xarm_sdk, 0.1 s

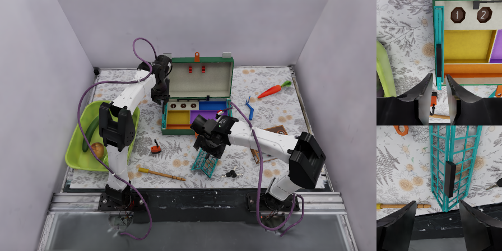R 181 -38 120, 33 7 -94, -38 -90 -20, 60. L 417 155 143, 34 1 -94, -1 -100 -1, 20. Camera -209 11 972, 51 3 -86, 1 -100 -3
right.set_servo_cartesian([181.2, -37.5, 120.1, -167.8, -15.8, -26.1])
right.set_gripper_position(544)
left.set_servo_cartesian([416.6, 155.4, 142.5, -179.1, -19.7, -0.9])
left.set_gripper_position(184)

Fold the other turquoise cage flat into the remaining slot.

right.set_servo_cartesian([181.2, -44.7, 106.3, -175.2, -18.6, -25.4])
left.set_servo_cartesian([416.6, 155.3, 142.4, -179.1, -19.6, -0.9])
left.set_gripper_position(185)
